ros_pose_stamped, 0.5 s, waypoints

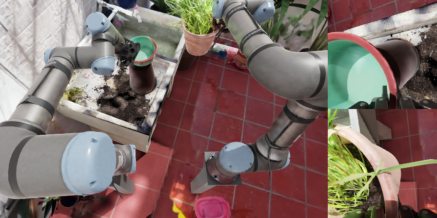R 635 -298 424, 15 33 -93, -40 -84 -36, 16. L 465 135 404, 34 -20 -92, -80 46 -39, 13. Camera -183 -19 1080, 48 0 -88, -1 -100 -1
right_pose: {position: {x: 0.6353, y: -0.2978, z: 0.4241}, orientation: {x: -0.959, y: 0.217, z: -0.037, w: 0.181}}
right_gripper: {position: 0.0158}
left_pose: {position: {x: 0.4645, y: 0.1354, z: 0.4040}, orientation: {x: -0.491, y: 0.848, z: -0.174, w: 0.101}}
left_gripper: {position: 0.0127}

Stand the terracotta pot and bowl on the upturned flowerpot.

right_pose: {position: {x: 0.6353, y: -0.2980, z: 0.4245}, orientation: {x: -0.960, y: 0.214, z: -0.039, w: 0.179}}
right_gripper: {position: 0.0000}
left_pose: {position: {x: 0.4569, y: 0.1366, z: 0.3985}, orientation: {x: -0.490, y: 0.848, z: -0.175, w: 0.104}}
left_gripper: {position: 0.0000}
